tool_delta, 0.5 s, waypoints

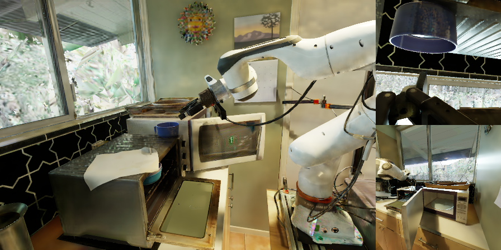R -43 143 772, -88 48 1, 2 6 -100, 89. Camera 498, -1 24 97, 100 5 0

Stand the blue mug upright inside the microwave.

R492499502501499500499
